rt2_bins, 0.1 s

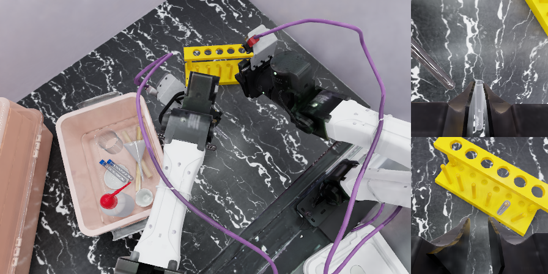R 370 -310 141, 90 -9 -42, -9 -100 2, 23. L 344 -169 100, 39 -30 -87, 9 -93 36, 11. Camera 152 6 776, 23 -20 -95, -66 -76 1

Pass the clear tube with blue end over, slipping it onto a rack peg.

0 125 133 132 128 124 128 149 126 131 133 124 133 130 255
